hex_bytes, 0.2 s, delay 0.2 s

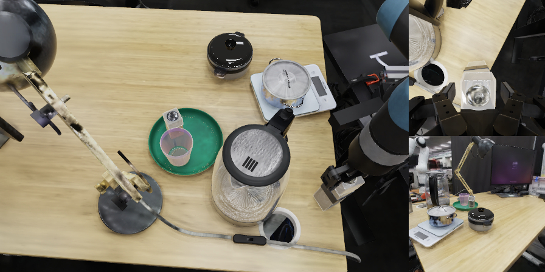R 276 648 234, 0 100 0, 93 0 36, 66. Camera 789, -1 89 45, 100 1 0

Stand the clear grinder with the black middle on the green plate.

8018027EB8108087F8B4A
